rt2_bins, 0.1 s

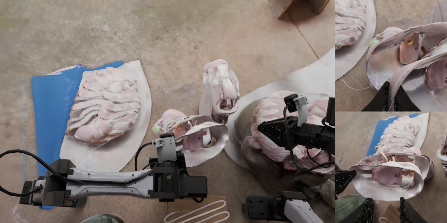R 204 -274 649, 33 73 -59, 49 -67 -56, 28. L 150 -12 518, 70 3 -71, 17 -98 13, 7. Camera -22 -20 1319, 36 2 -93, 6 -100 0

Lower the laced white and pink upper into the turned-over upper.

0 128 128 128 128 128 128 179 130 130 125 130 128 130 255
